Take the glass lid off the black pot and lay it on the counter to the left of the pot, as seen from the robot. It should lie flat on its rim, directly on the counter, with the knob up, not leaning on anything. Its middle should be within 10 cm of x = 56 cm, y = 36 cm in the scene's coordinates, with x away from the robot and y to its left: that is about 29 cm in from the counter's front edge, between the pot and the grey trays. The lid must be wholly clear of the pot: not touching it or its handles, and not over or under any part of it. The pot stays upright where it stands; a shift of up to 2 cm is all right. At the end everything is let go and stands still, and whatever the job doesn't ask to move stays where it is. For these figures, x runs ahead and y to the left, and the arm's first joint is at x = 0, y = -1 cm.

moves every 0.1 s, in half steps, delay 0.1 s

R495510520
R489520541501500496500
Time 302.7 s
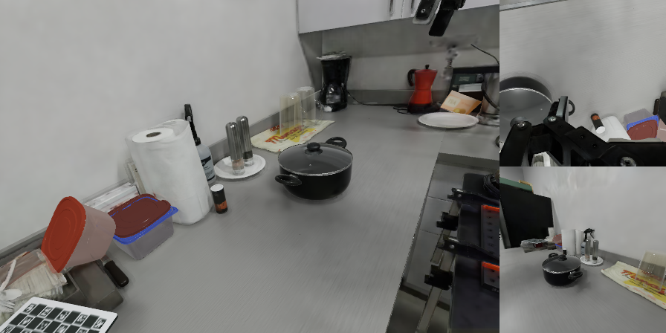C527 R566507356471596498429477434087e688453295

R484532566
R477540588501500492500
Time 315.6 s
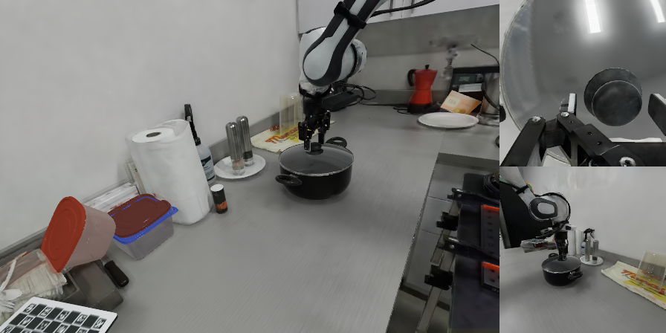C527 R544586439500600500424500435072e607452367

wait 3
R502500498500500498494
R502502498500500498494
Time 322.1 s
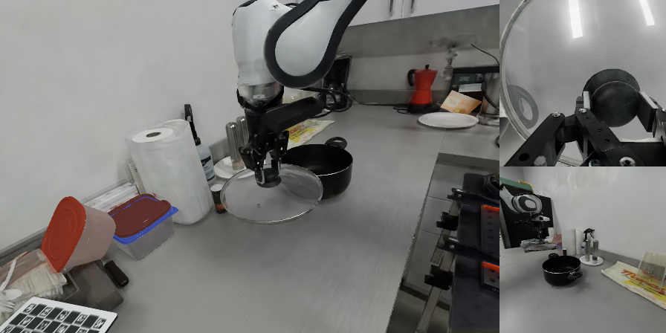C527 R502574375500600502424501435047e599447345

R434500431
R445500443
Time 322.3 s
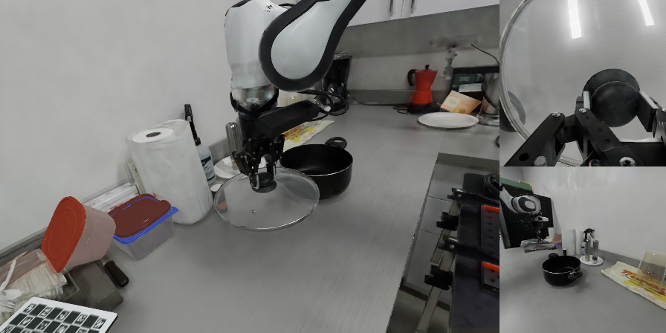C527 R498574371500600502424501435047e597448343

R443504438
R442508436
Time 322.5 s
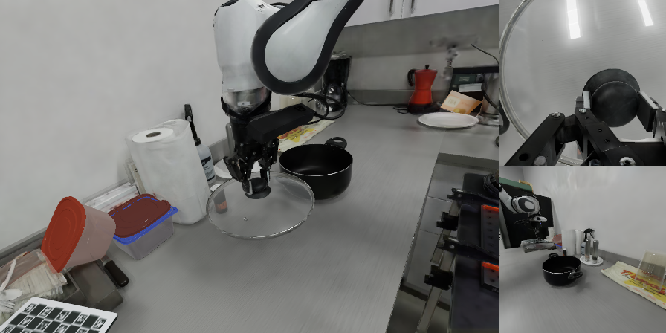C527 R495574365500600502424501435047e595449342

R434510429
R443508442
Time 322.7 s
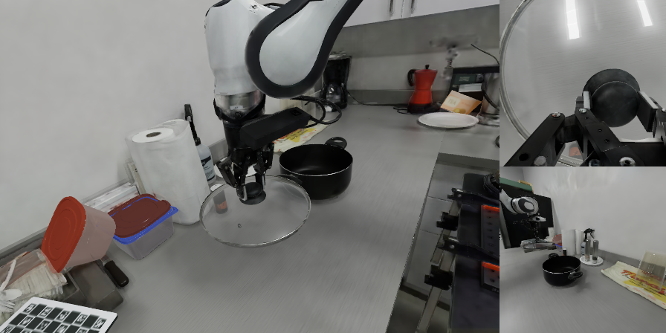C527 R491574361500600502424501435047e593450341

R445524445
R446540447
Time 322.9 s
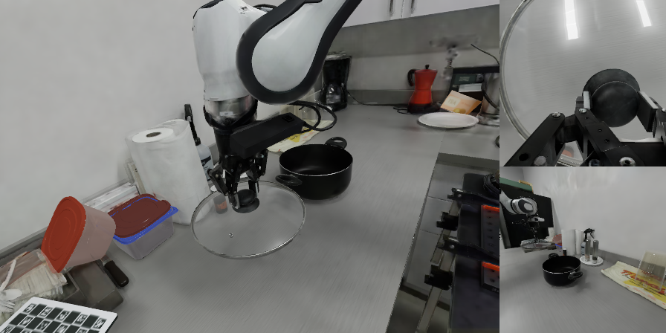C527 R488575356500600502424501435047e591452340

R445554443
R451548454
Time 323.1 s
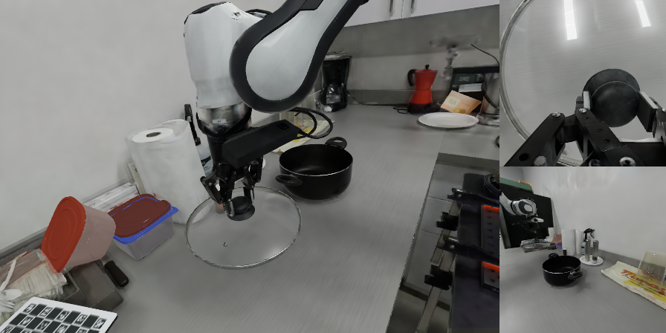C527 R485577352500600502424501435047e589454339

R456560462
R461572473
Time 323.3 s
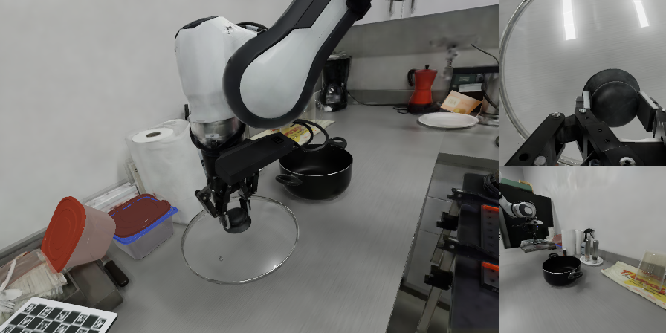C527 R483581348501600502424502435047e585457338

R462586479
R466572484
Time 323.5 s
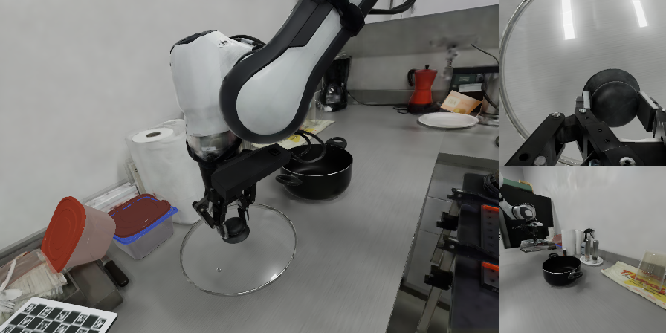C527 R482586346502600502424502435047e583460338

R469578490
R472574494
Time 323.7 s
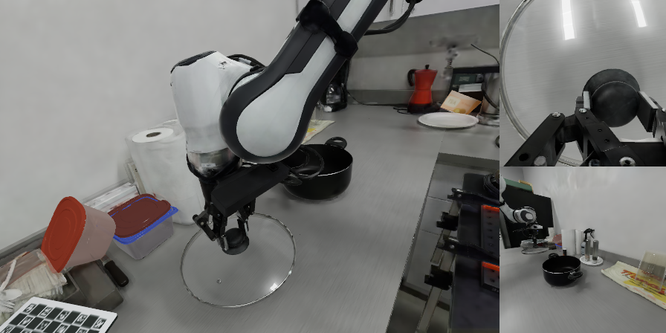C527 R481592345502600502424503435047e580463338

R476572497
R478556499
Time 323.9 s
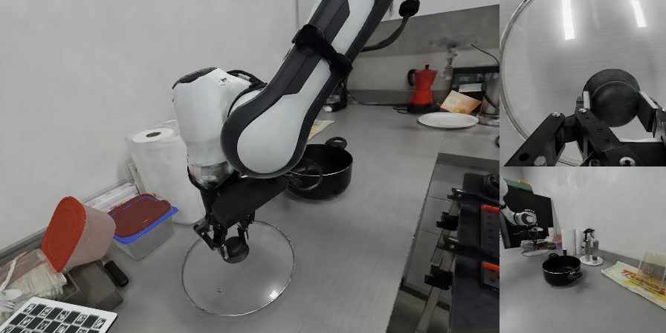C527 R480597344502600501424502435047e578466338

R480548501
R480540501
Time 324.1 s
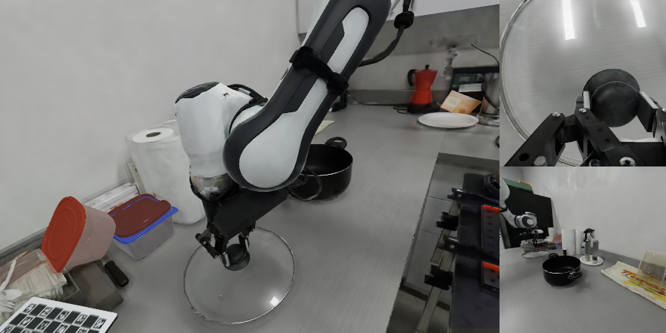C527 R480602344502600501424502435047e576469338

R482536502
R482532502
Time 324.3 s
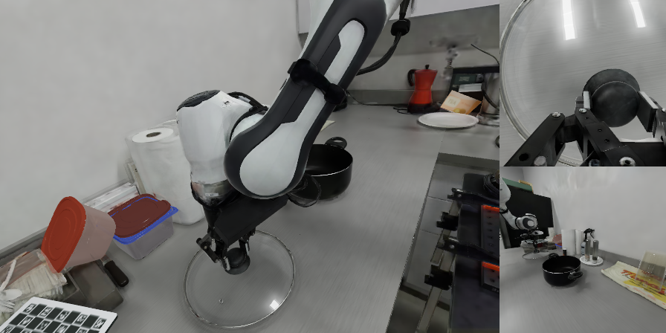C527 R480604344502600501424502435047e575470338

R484530502
R484522502
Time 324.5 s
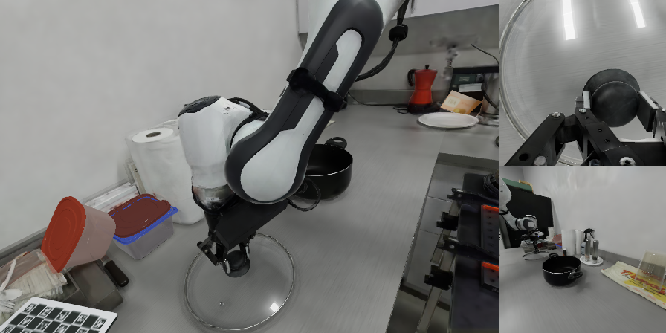C527 R480606344502600501424502435047e574472339

R484522500
R484522500
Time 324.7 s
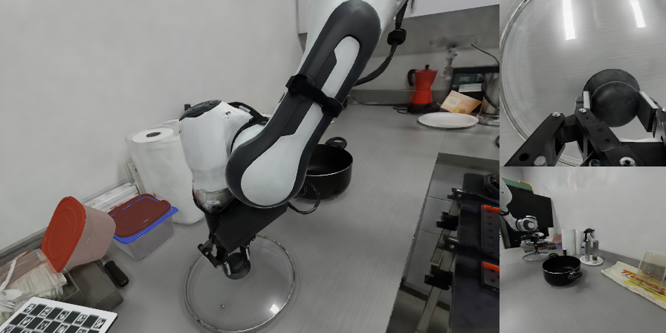C527 R480608344502600501424502435047e573473339

R484524500
R486522500
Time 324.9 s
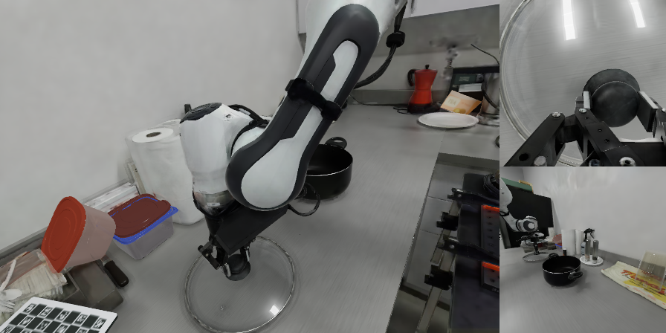C527 R480609344502600501424502435047e573473339

R486516500
R486510500
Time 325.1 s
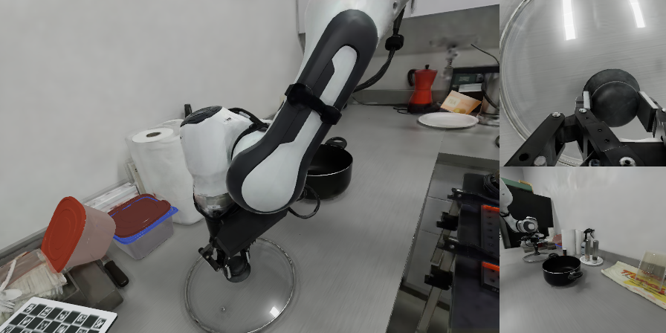C527 R479610344502600501424502435047e573474339

R488508500
R488508500
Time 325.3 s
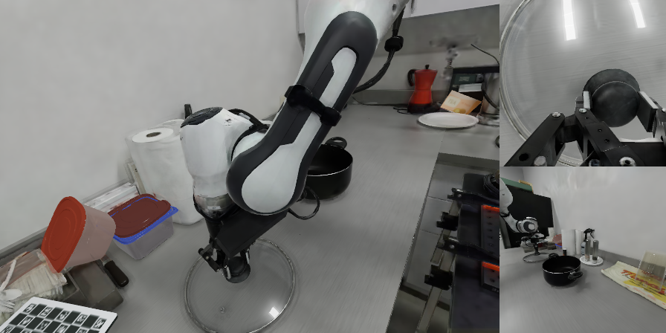C527 R479610344502600501424502435047e572474339

R490508501
R492506501
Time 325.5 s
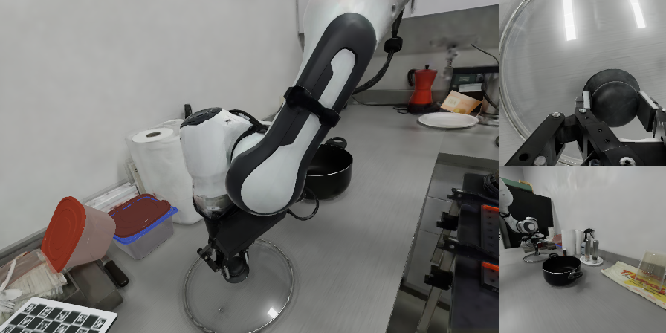C527 R478610344501600501424501435047e572475339

R496506499
R500504500
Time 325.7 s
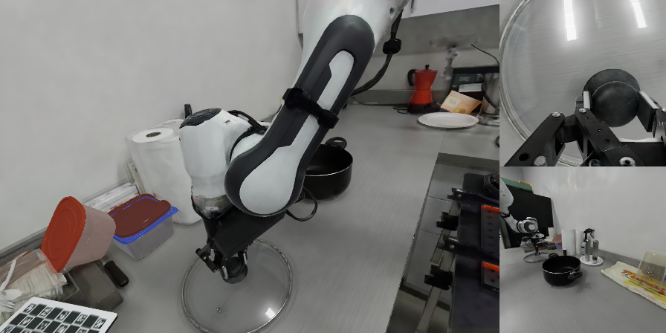C527 R478611344500600501424501435047e572475339

R502504500
R504504501
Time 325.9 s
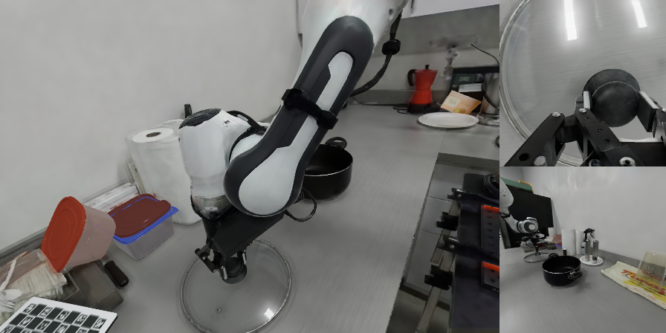C527 R477611344500600501424501435047e572476339

R504504501
R504504501
R504504501
R504504501
R504504501
R504504501
R504504501
R504504501
R504504499
R504504499
R504502499498500500540
R504502499498500500540
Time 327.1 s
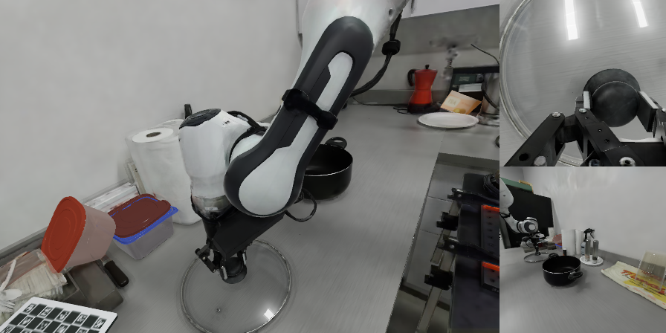C527 R477611344500600501424501435047e572476339

R504502499498500500540
R500496498498500500534
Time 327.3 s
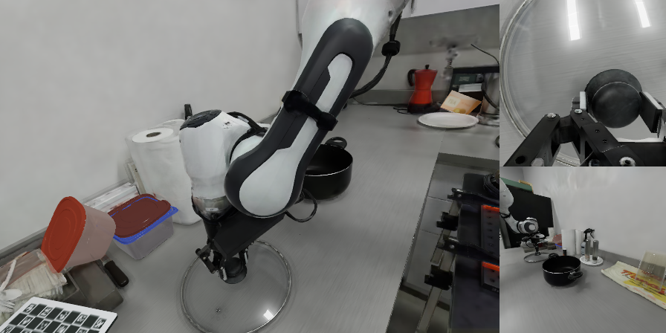C527 R478612345501600501424501435058e572476339

R499474496498500502526
R497454496498500502517
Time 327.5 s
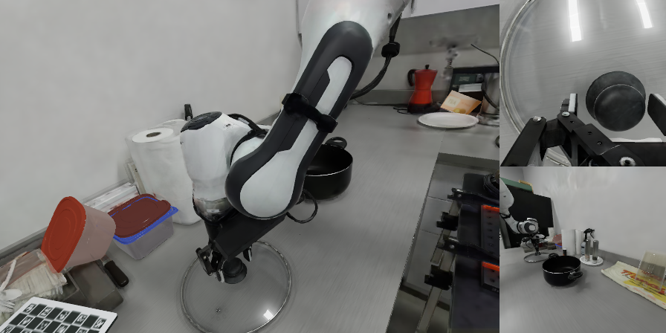C527 R478612345501600501424501435075e572476339

R497422496500498502508
R501392496
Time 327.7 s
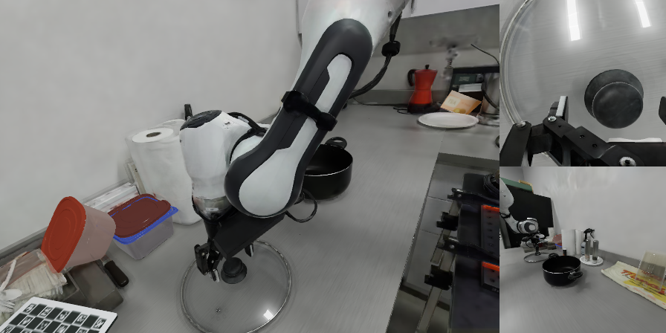C527 R477611345500600501423501436088e572475339

R509372495
R517364492
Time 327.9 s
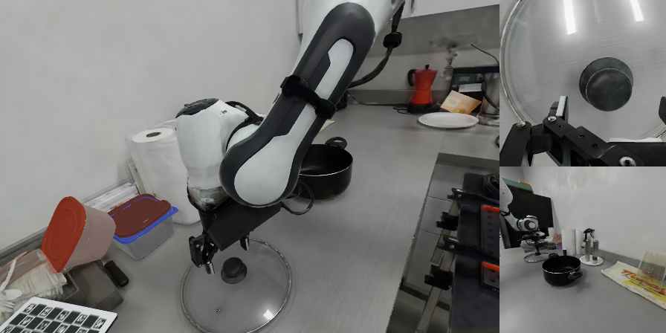C527 R475605345498600501423500436088e573473339

R524384489
R528406487497498496500
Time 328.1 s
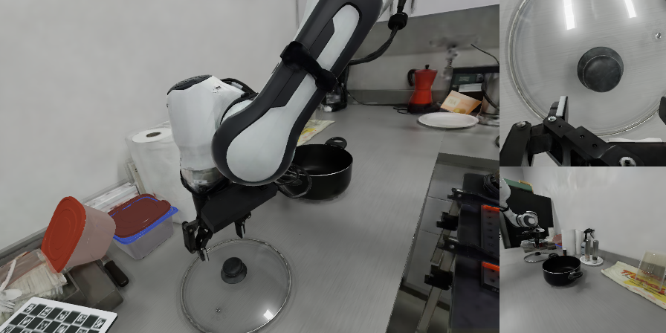C527 R474596346498600502423500436088e576468338

R528442487497496496500
R528468489497496496500
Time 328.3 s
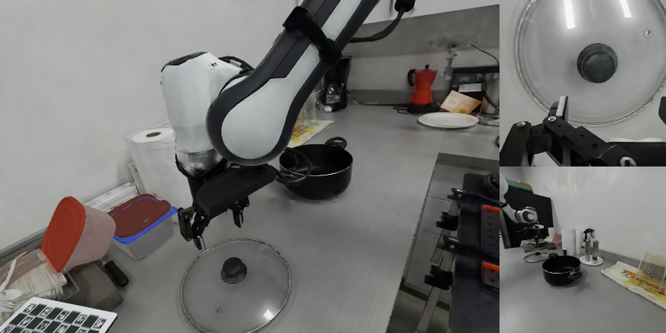C527 R475589346498600502423500437088e579465338

R526484489497496496500
R523490491497496496500
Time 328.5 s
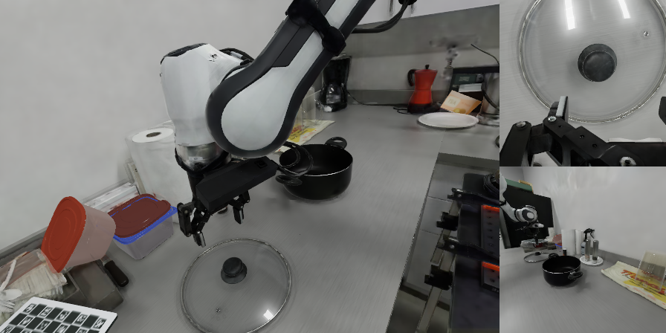C527 R475588345498600501423500437088e579464338

R519488490499496496500
R517486492499496496500
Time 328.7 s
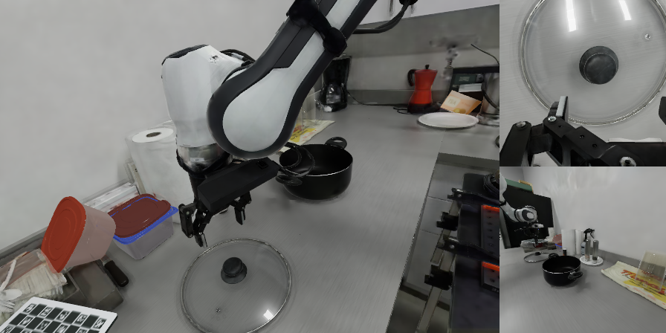C527 R476588345499600501423500437088e580463338

R515484494
R511486495
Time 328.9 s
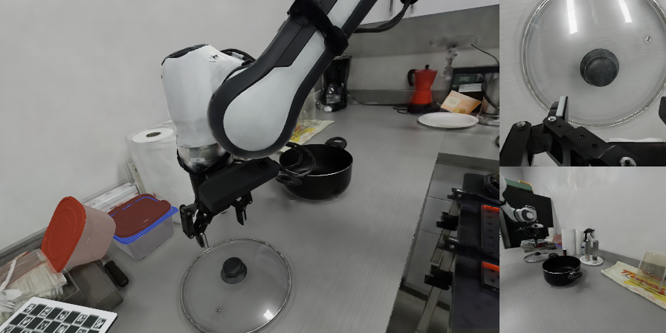C527 R477588345500600501423500436088e580463337

R506490499
R504498501
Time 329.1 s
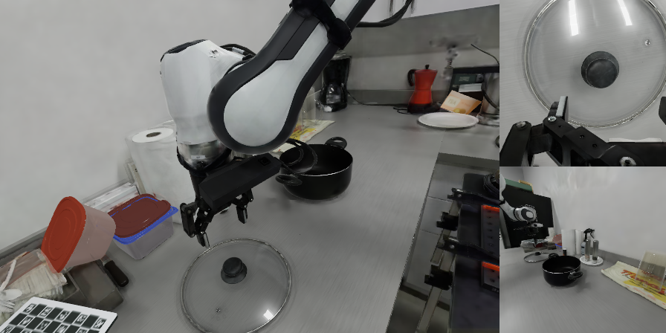C527 R477586344500600501423501436088e581462337

hold
R500506502
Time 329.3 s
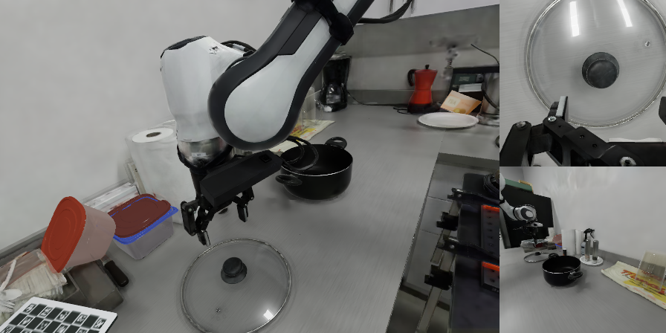C527 R478586344501600501424501435088e581461337

R498504502
R496502499
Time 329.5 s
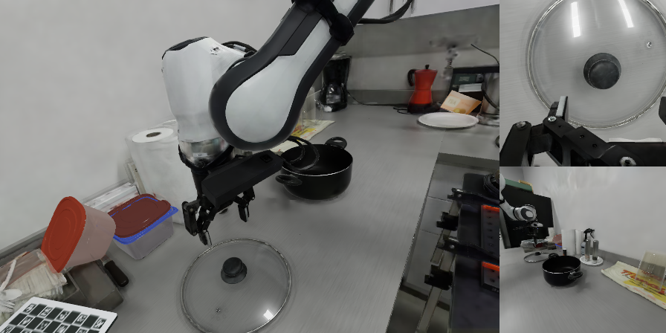C527 R478586344501600501424501435088e581461338

R494502499
R494502499
R494502499
R494502501
R494502501
R494502501
R494502501
R494502501
R494502501
R494502501
R496502501
R496502501
R496504499
R498504500
hold
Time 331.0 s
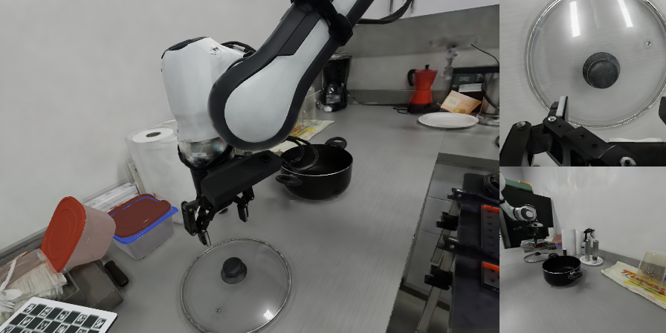C527 R478586344501600501424501435088e581462338

hold
hold
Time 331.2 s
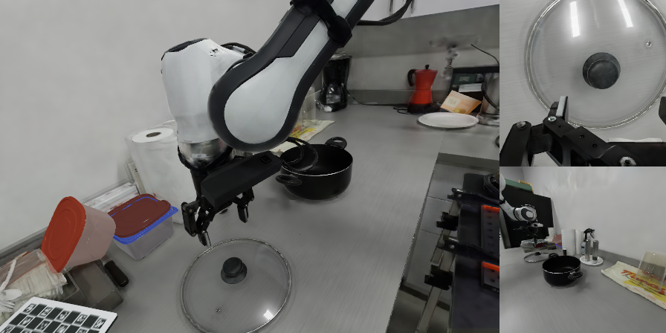C527 R478586344501600501424501435088e581462338

hold
hold
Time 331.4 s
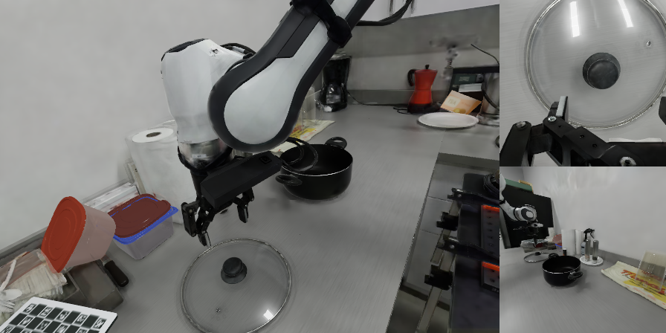C527 R478586344501600501424501435088e581462338

hold
hold
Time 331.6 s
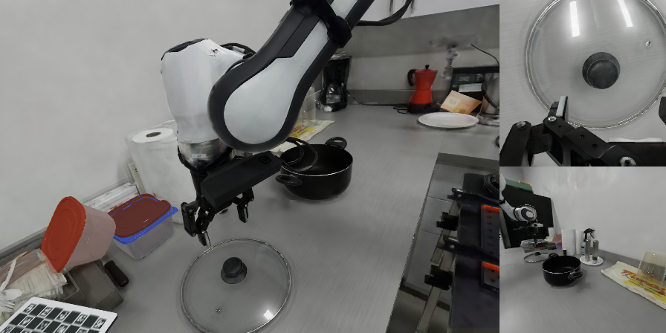C527 R478586344501600501424501435088e581462338

hold
hold
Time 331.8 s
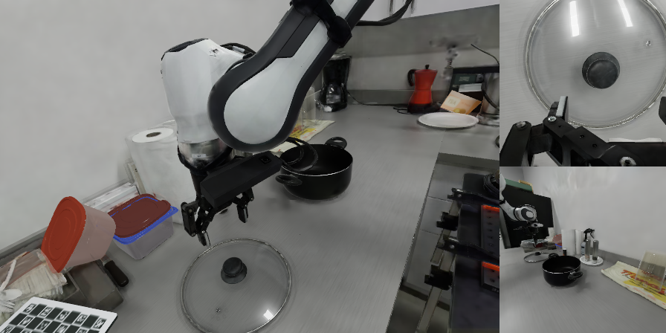C527 R478586344500600501424501435088e581462338

hold
hold
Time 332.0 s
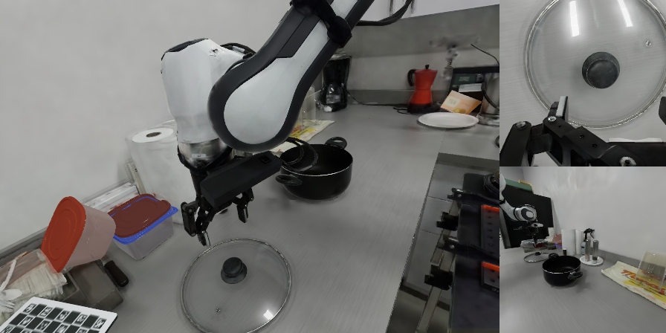C527 R478586344500600501424501435088e581462338

hold
hold
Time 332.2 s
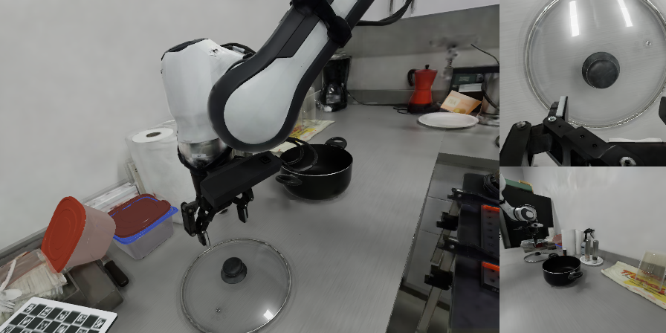C527 R478586344500600501424501435088e581462338

hold
hold
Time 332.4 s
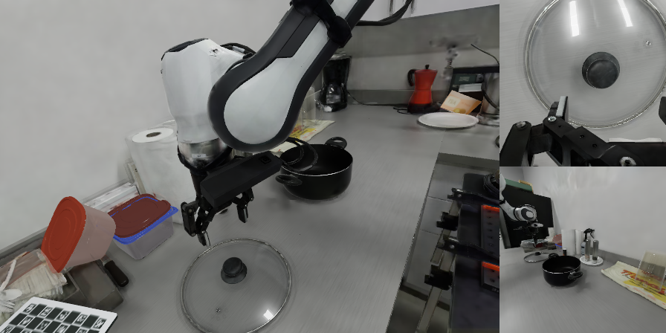C527 R478586344500600501424501435088e581462338

done
